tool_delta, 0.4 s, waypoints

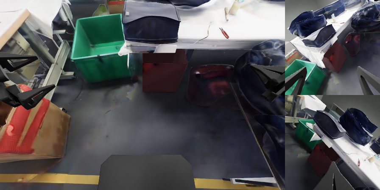R 324 277 255, -49 19 85, 67 -53 51, 0. L -276 265 226, 73 20 65, 56 37 -74, 92. Base. Camera 470, 0 86 51, 100 0 0

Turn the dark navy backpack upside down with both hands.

R500500500500500500500 L500500500500500500499 B520500501
